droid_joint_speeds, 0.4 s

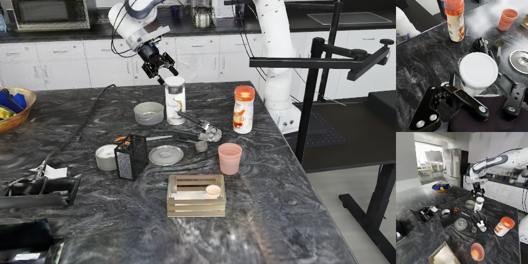R joints -29 19 25 -97 18 77 36, 475 57 174, -55 46 -70, 66 75 -2, 90. Camera 606 1318 685, -16 -85 -51, -98 19 -1

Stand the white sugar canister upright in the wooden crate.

[0.00, -0.03, 0.01, -0.09, 0.01, 0.06, 0.00, 0.00]
